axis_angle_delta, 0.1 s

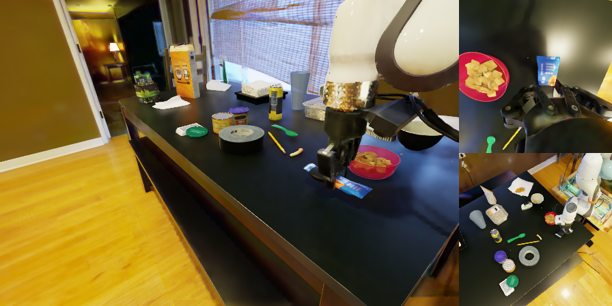R 356 86 38, -2 0 -100, -2 100 0, 45. Camera 170 513 330, 71 -53 -45, -62 -78 -7

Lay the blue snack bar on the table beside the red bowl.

position: 0.0 -0.1 -1.7; rotation: -0.09 -0.79 -0.60 1.5; gripper: 0.4
